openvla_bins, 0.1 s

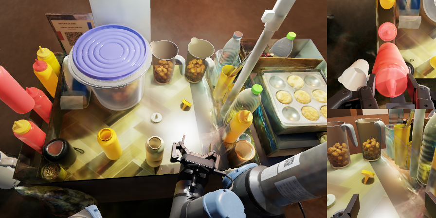R 114 104 687, 24 -63 74, 96 26 -9, 88. L -419 -100 478, -7 52 85, 99 -3 10, 45. Camera 766, 5 -50 -86

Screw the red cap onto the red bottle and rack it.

128 128 128 128 128 128 255 127 132 135 128 129 127 17
